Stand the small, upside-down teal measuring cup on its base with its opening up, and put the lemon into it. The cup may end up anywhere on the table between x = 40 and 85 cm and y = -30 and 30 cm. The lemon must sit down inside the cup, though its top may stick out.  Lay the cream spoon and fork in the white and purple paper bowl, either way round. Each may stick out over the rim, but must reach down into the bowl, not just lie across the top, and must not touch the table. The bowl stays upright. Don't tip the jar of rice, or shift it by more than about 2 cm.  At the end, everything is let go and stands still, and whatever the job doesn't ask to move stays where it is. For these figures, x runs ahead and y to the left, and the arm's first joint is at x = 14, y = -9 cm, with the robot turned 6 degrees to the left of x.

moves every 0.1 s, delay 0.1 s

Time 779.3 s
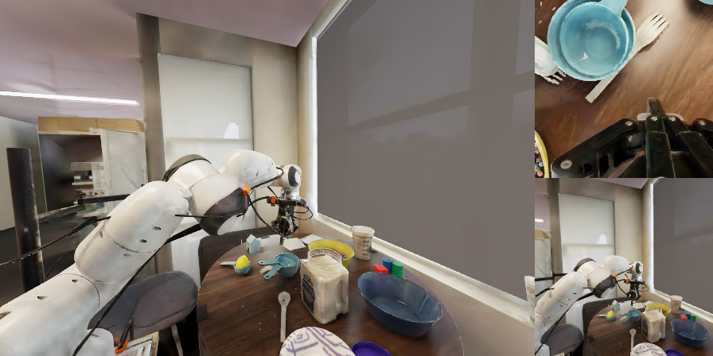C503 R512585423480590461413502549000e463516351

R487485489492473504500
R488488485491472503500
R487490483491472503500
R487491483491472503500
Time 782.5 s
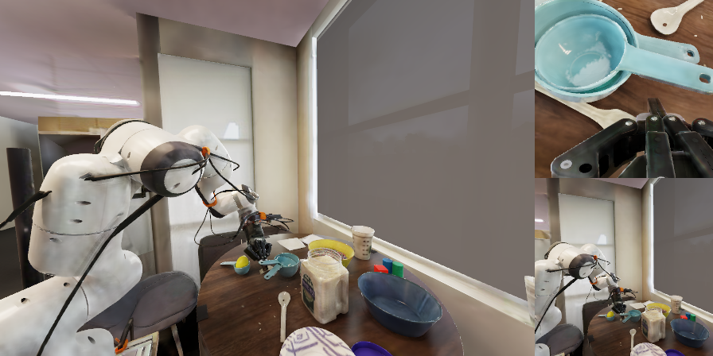C503 R497596397533573440426481436000e442495336

R504491507501498498500
R504491507501498498500
R504492506
R503492505
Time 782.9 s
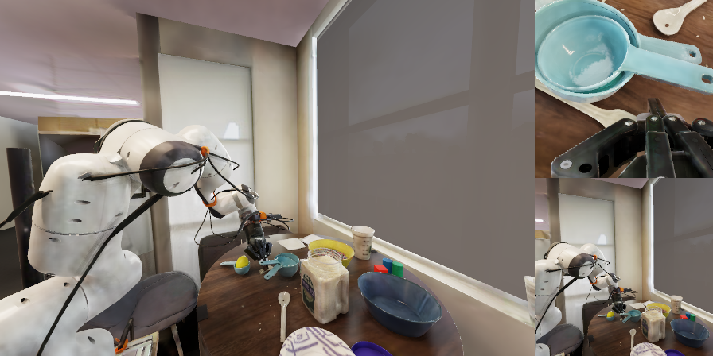C503 R498596397534573441426482435000e442494336

R501494503
R500496503
R500498502
hold
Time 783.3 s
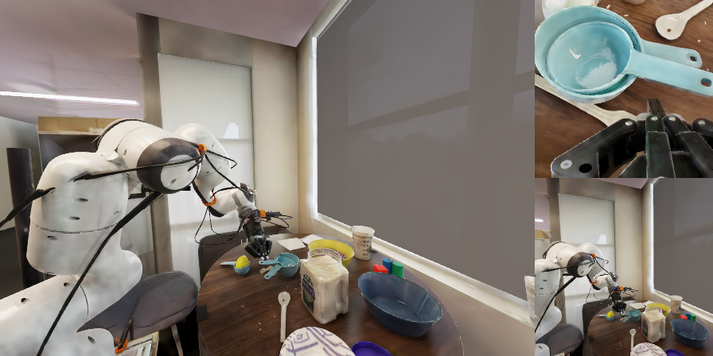C503 R498594398536572441427483434000e440494337

hold
hold
R499502499
R499502499
R499502499
R499502500
R498502500
R498502500
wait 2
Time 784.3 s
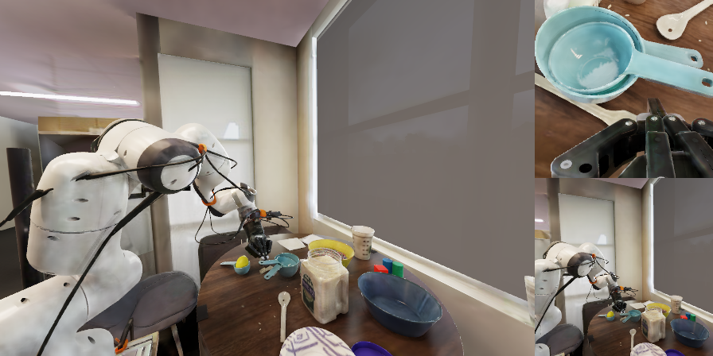C503 R498594398536573441427483434000e441494337

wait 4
R499503497
R499506495
R498509494
R498509494
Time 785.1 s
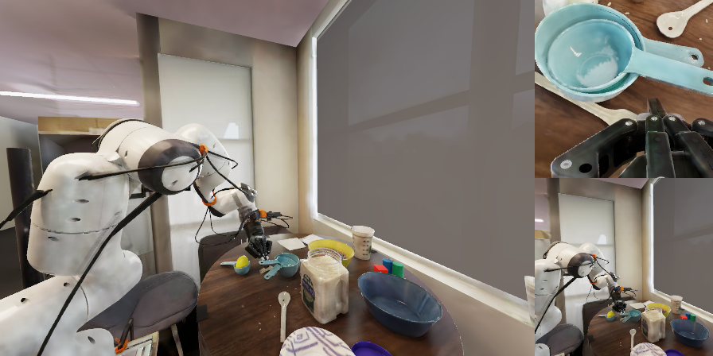C503 R498595398535573441427482434000e441494336

R499510493
R501511492
R502511492
R503511493
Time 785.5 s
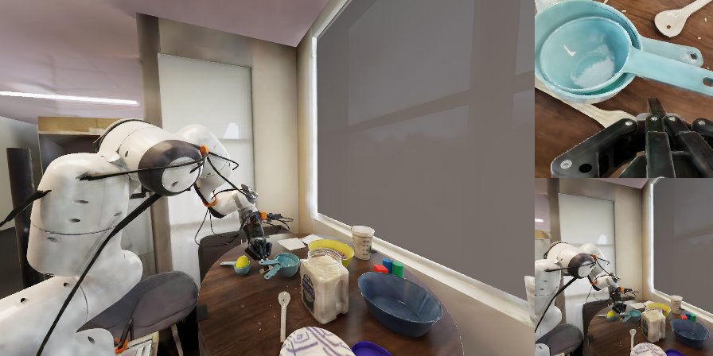C503 R498596396534573441427481435000e442494336

R503511495
R503509497502499498500
R503508499502498498500
R503507500502498497500
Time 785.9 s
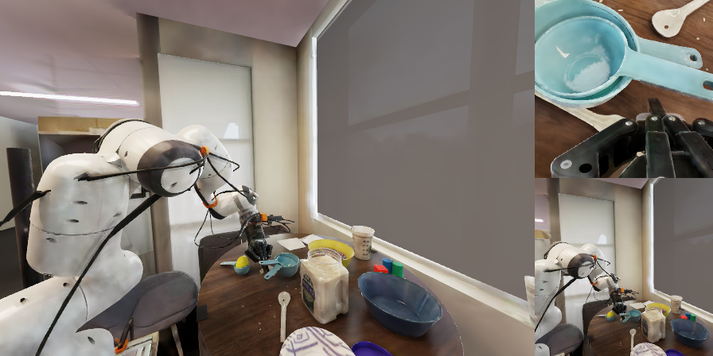C503 R498597395533573440426480435000e442495335

R503506500501498497500
R502505500501498497500
R502504500501499497500
R502502499
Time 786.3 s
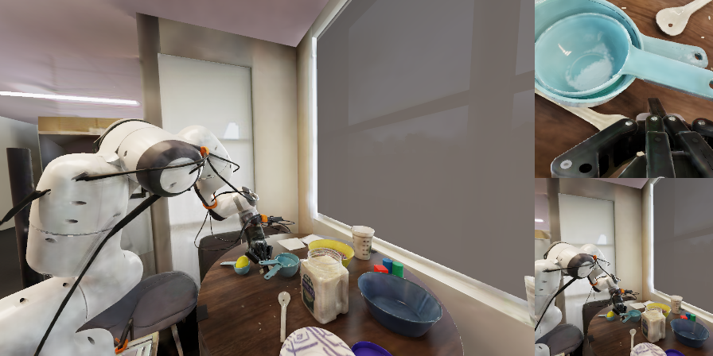C503 R498599395534574442427481434000e442495335

hold
R501498499
R500497500
R500497500
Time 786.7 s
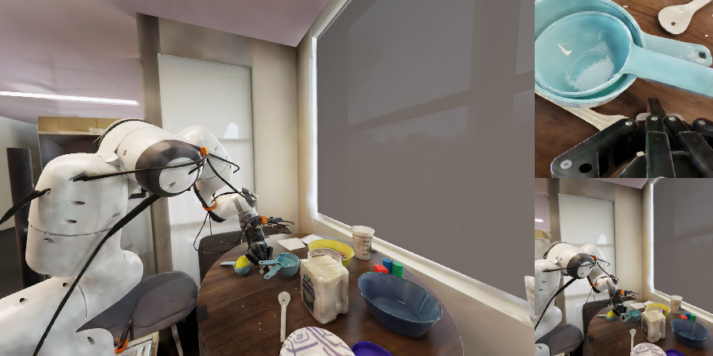C503 R499599395535573442427483434000e442494335

R500498500
hold
hold
hold
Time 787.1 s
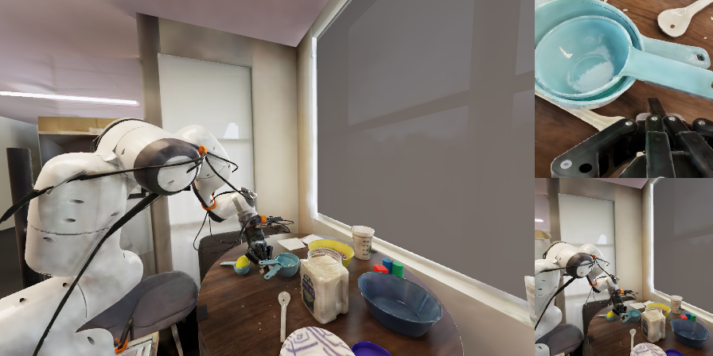C503 R499599395536573442427483434000e441494335

hold
R498501504502499502500
R498502509504499504500
R497502514508498506500
R496502517512497509500
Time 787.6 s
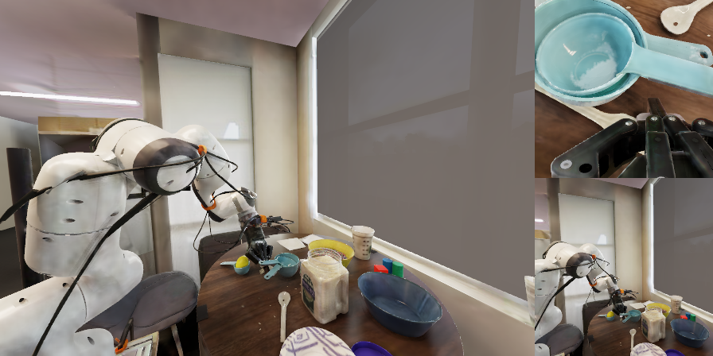C503 R499599397536575445427485433000e441494334

R494502520515496512500
R493502521516495514500
R493503523516494515500
R492504525516494515500
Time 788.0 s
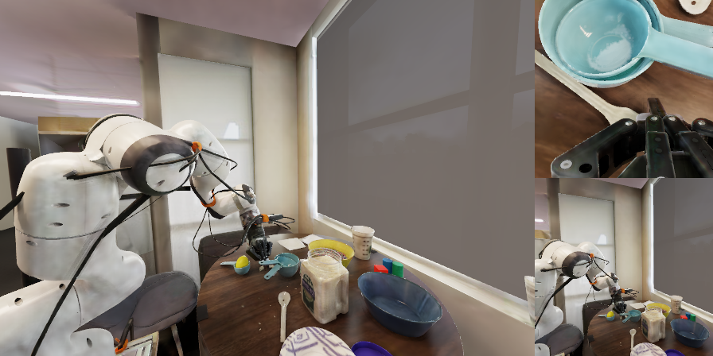C503 R498599403532585458431490429000e441494329

R492504526516494514500
R493504527515494514500
R494503528515494514500
R496502528514495514500e522516483
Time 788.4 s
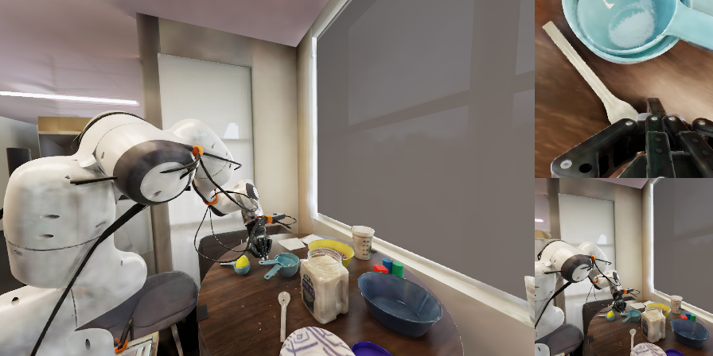C503 R497600410525592471435494425000e444496324

R499501529514495513500e522517485
R502499529515495513500
R505498529513495512500
R507499529512495511500
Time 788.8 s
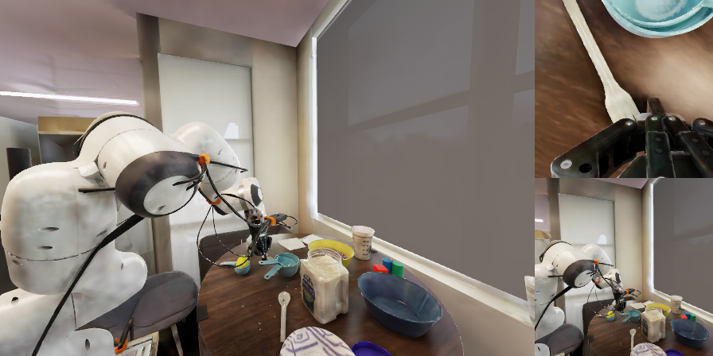C503 R497601417518597484437499422000e448499321

R509500528509496509500
R510500530506497508500
R508501527503497506500
R507500524502497505500
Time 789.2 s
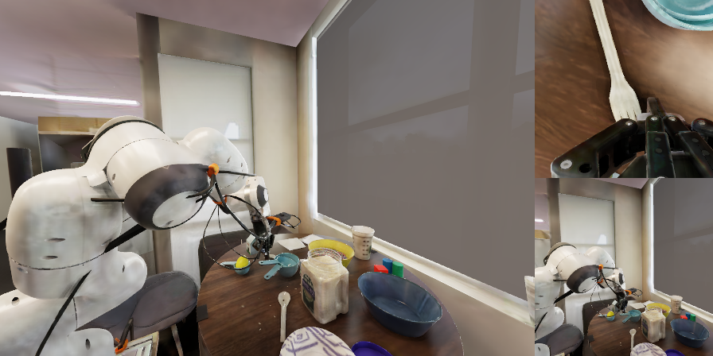C503 R499601423514599491438502421000e452502320

R504492515501497505500
R502485508500498504500
R502479503499498504500
R501475501499498504500
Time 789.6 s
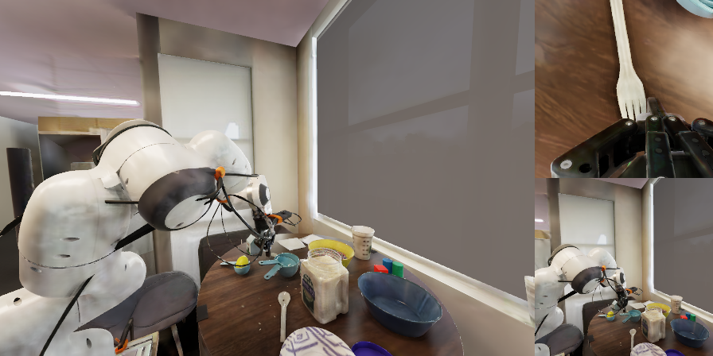C503 R500599427514599493439503421000e454503322

R509479498498498504500
R517484495498498504500
R524492492498498504534
R525498491498498504533
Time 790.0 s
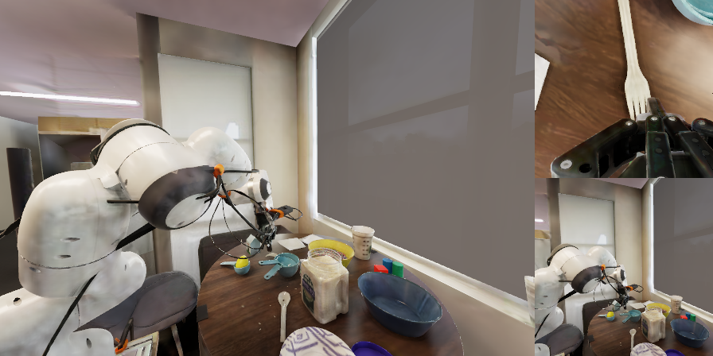C503 R503594427514599494439504421004e453502322

R523502491498498504530e507506503
R519504493498498504520e508506504
R512503496498498504510
R509503499499498504500
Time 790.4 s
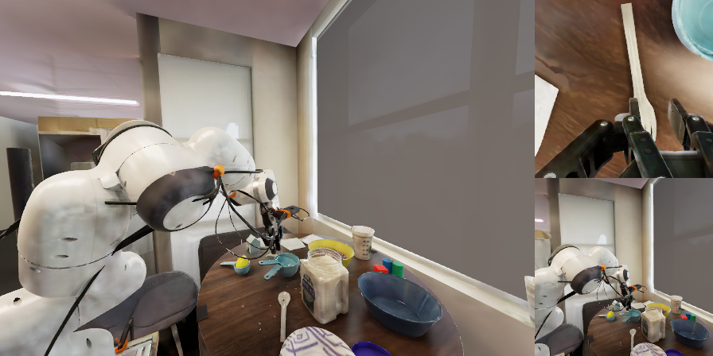C503 R509595424514599493438503421034e454503322

R507504501499497504500
R508506501499497504500
R509507501499497504500
R510508501499498504500
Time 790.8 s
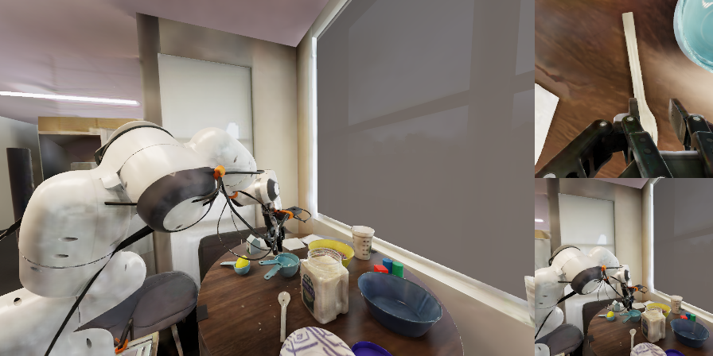C503 R511595423514599492439502421034e454503322

R509507502500498504500
R507505503500498503500
R505504504500497503500
R504504504500497503500
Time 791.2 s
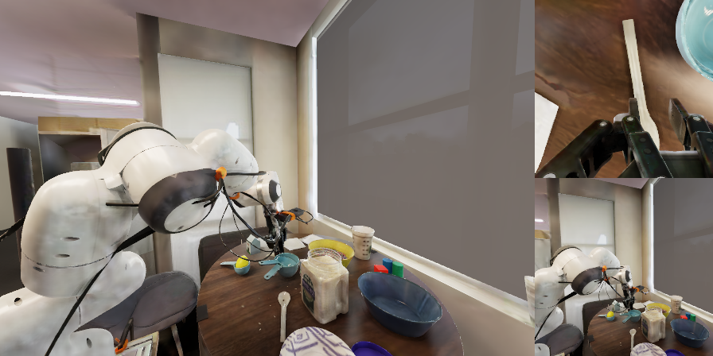C503 R512596422513599492438502421034e455504323

R504503505500497503500
R504503504500497503500
R504503504500498503500
R502503502
hold
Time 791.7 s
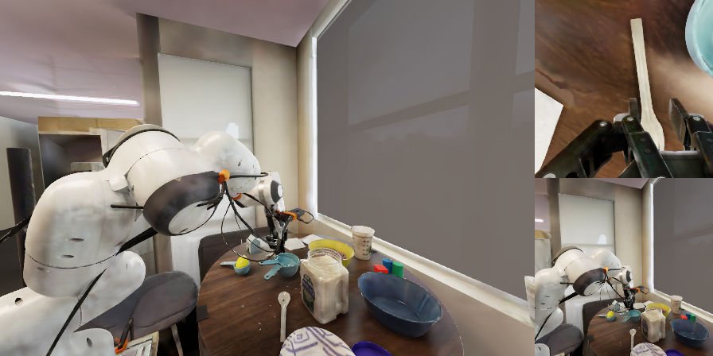C503 R513597424512599493440501420034e456505323

R499500498
R499499498
R499498498
R499498499
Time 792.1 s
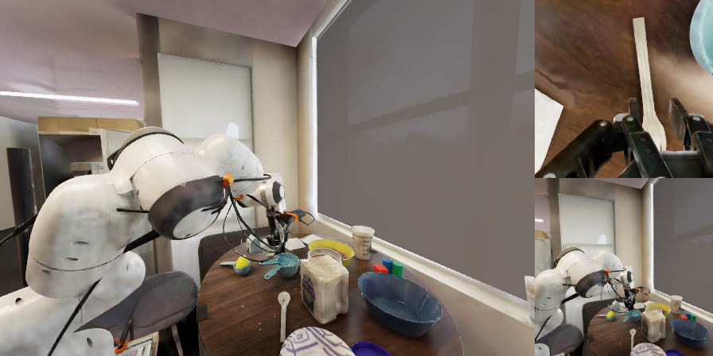C503 R513598424510599493440500420034e457506323

R499498499
R499498499
R499498499
R500498499
R500499499
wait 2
R503502498500497500500
R506505499501494501500
R506505499501494501500
R505508499501496501500
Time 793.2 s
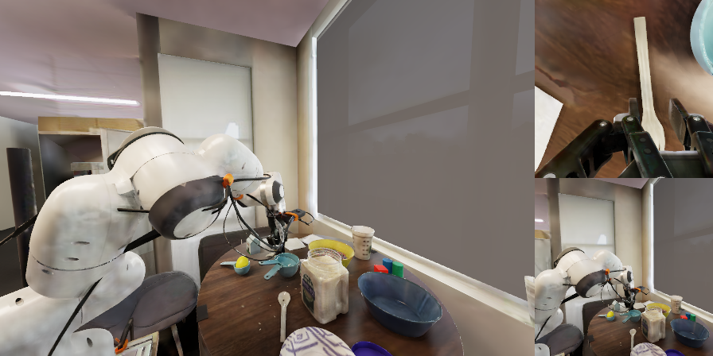C503 R513597424510599492443500418034e458506323

R505511500
R504514500
R503514501
R502515503
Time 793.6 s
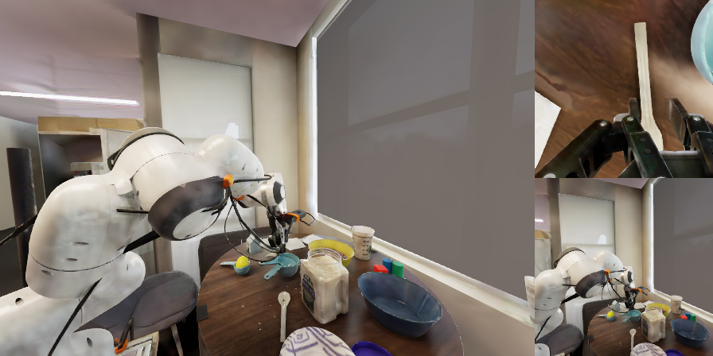C503 R514598423510599492443499418034e458506323

R501515504
R500514505
R500512505
R500511505
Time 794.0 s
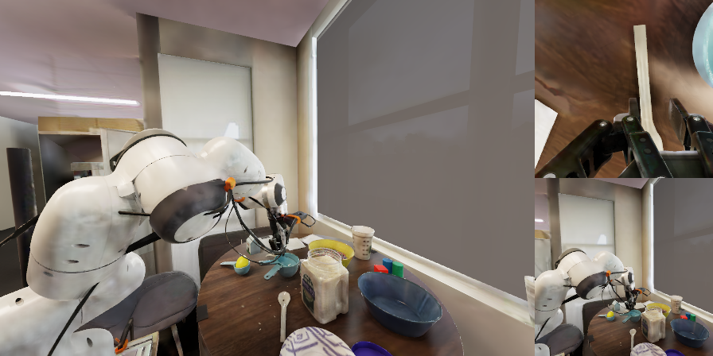C503 R514600422509599492444498417034e459507323

R500510505
R500510505
R500510505
R500509505
R500506504
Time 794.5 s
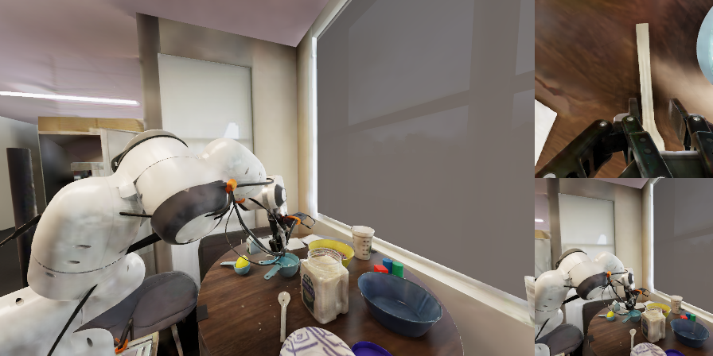C503 R514602423510599493444499417034e459508323

R500503503
hold
hold
hold
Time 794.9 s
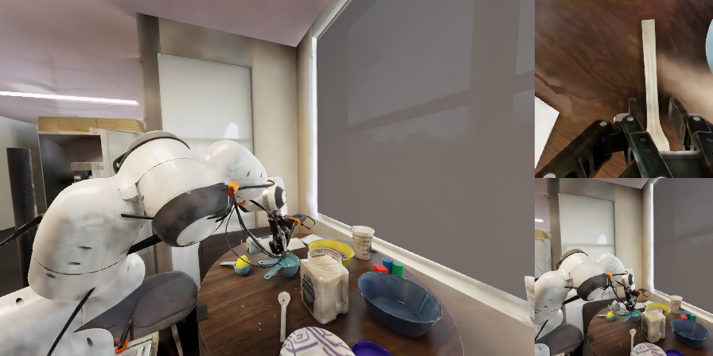C503 R515602424510599494445500417034e460508323

hold
R500501500500500500466
R500501500500500500466
R499501499500500500470
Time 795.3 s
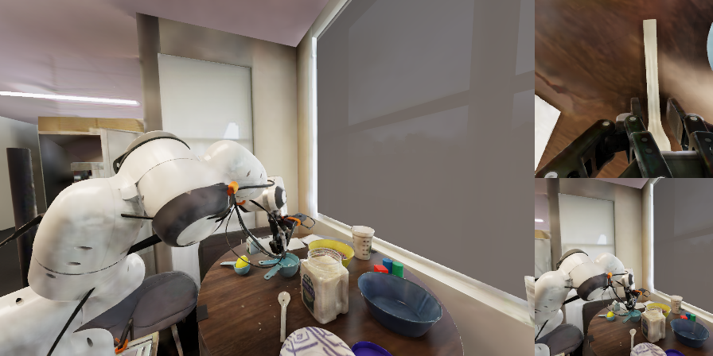C503 R515602424510599494445501417020e460508323

R499502498499500500481
R499498498499500500487
R499493497499500500487
R499470497498502499487
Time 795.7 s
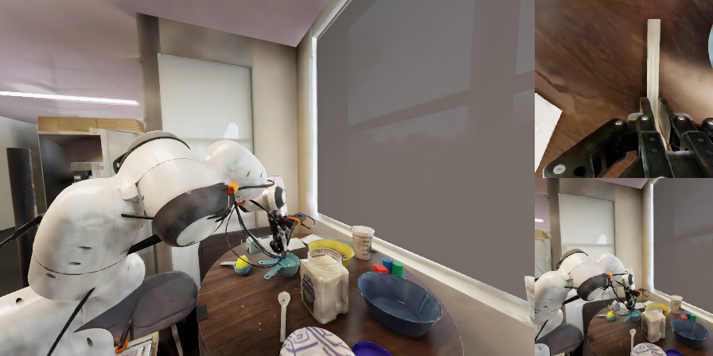C503 R515602424510599494445501417014e459508323

R499446497497503497490
R498427486495504496490
R497416473494506495490
R496435472494505496490e459466497
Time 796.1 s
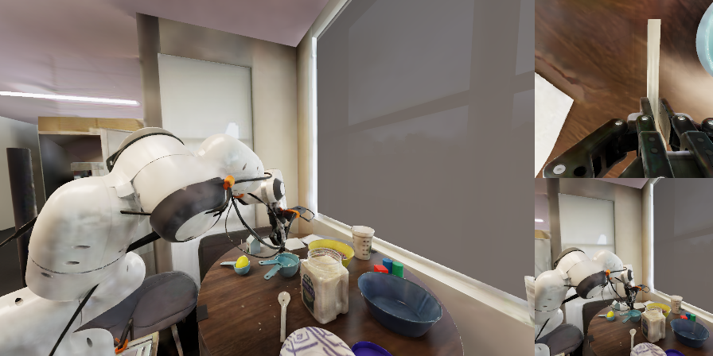C503 R515589424512599494443502418014e456505322

R495451464494504496490e458469491
R493464457493503497490
R491469451493503497490
R490477458494503498490
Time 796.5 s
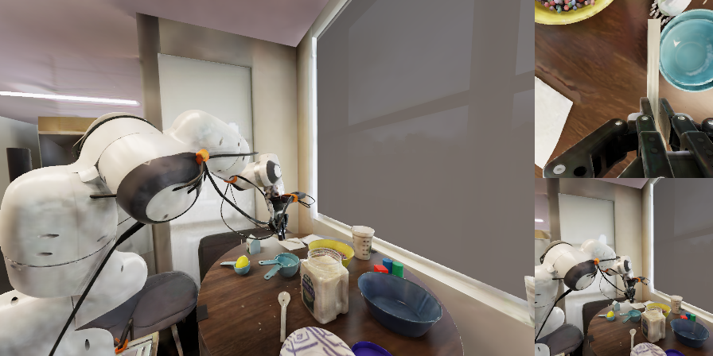C503 R514576415517598490440502420014e447499318

R489479457495503498490
R488479455494503498490
R487476451494503498490
R489479460495502498490
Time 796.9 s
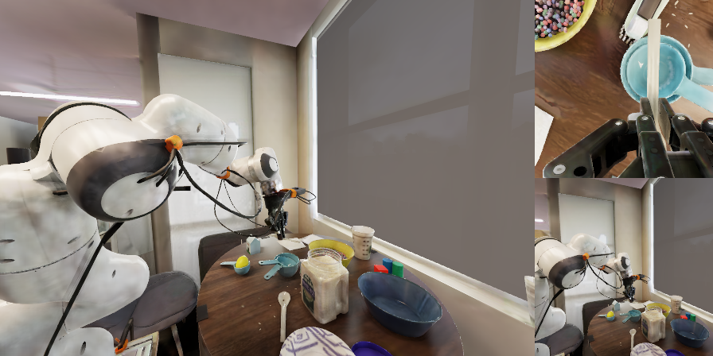C503 R512571404519597487438501422014e441496311

R490478460496502498490
R491478458496502498490
R490475452496502497490
R492479461497502498490
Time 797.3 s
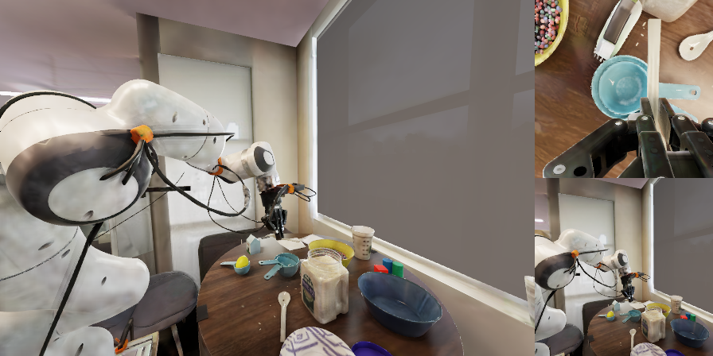C503 R511566393521596482436500423014e436496304

R492480459498502498490
R493481456497503497490
R493479450497503497490
R494482459497503497490
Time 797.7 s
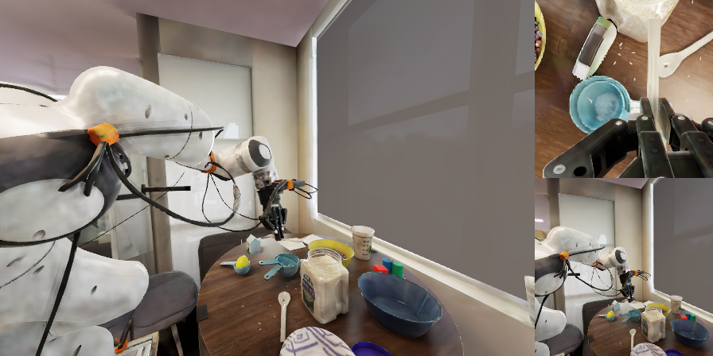C503 R510562382522595480435499424014e433497295

R495484457498503497490
R497486453497503497490
R498487447496503497490
R497488457497502497490
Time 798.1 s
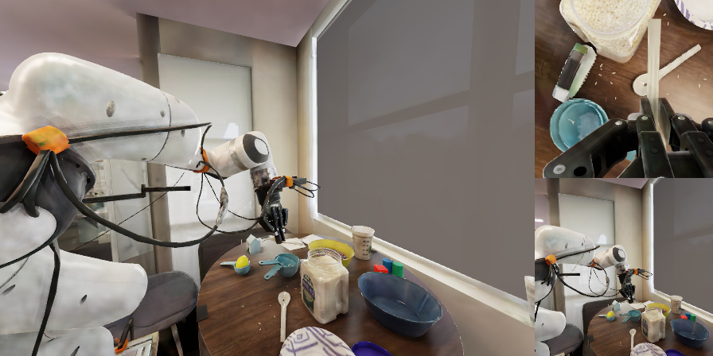C503 R510560371524594477432499426014e429500288

R500492456498502497490
R502495454497502497490
R504497448496502497490
R502496457497502497490
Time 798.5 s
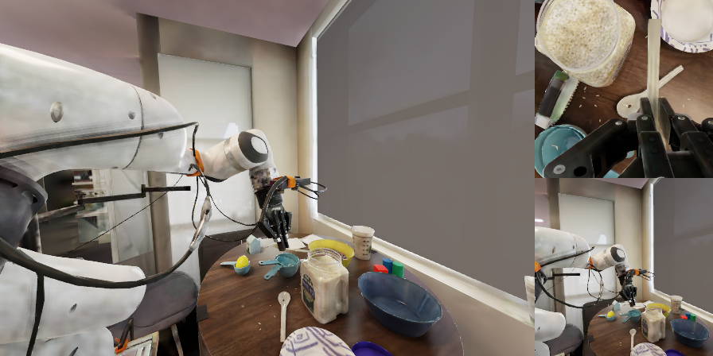C503 R512561360526593475431500428014e426503281

R504499458497502497490
R507503457497502497490
R510506453497502497490
R508505461497502498490
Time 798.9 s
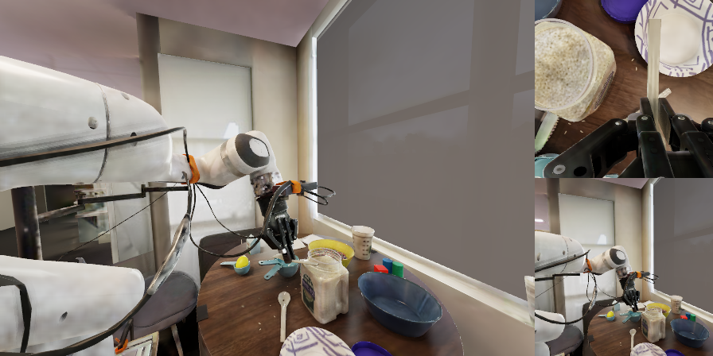C503 R514563349528592472430500429014e422507275

R510509463498501498490
R513512464498501498490e491514483
R517516461498501497490
R514512469
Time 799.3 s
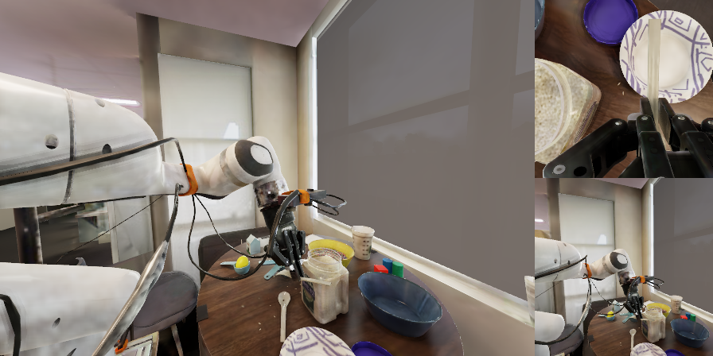C503 R518568338528591469429498430014e420510271

R515513468500501498490
R516513467500502497490
R519515464499502497490
R515512469499501497490
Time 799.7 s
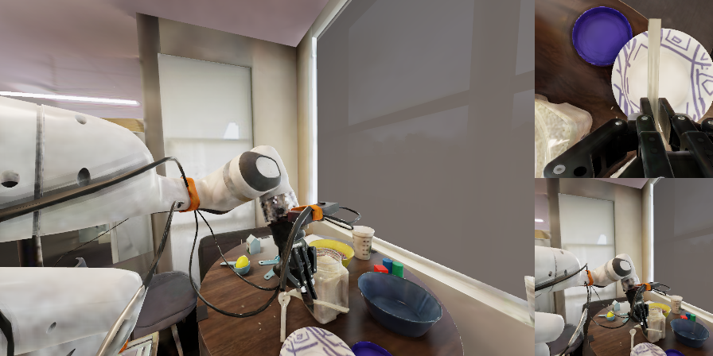C503 R523575330529590468428499431014e419514268

R513510471
R511506475499501497490
R511504477
R510503479
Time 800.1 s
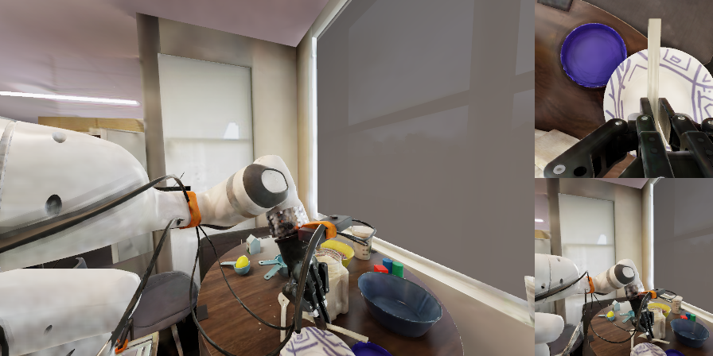C503 R526580323530589467427499432014e418516266

R509502481
R507500483
R506499485
R506498485
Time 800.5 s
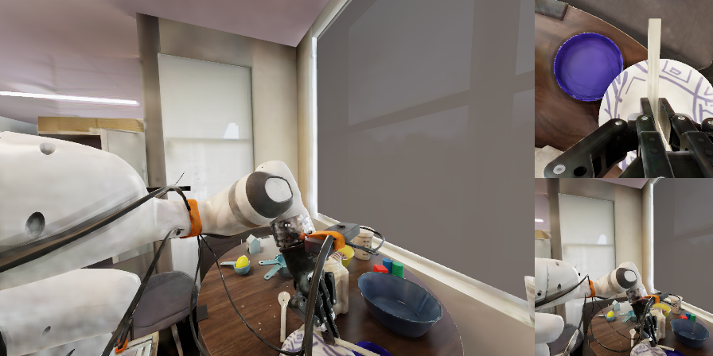C503 R528582320530589467427499432014e418517265

R506497486499501498490
R506497485
R505496487
R504495489
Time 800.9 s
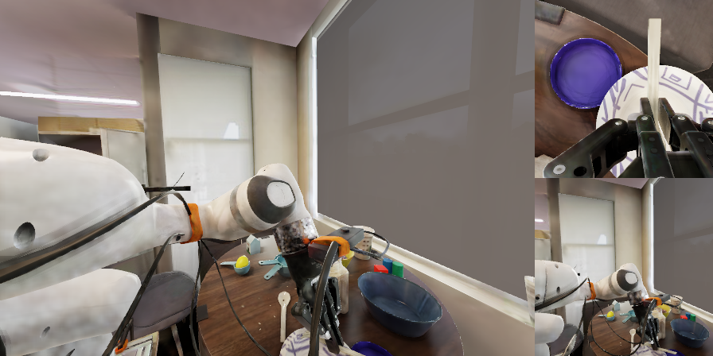C503 R529584318530589466427499432014e418517264

R503494491
R503493492
R503492492
R502493493
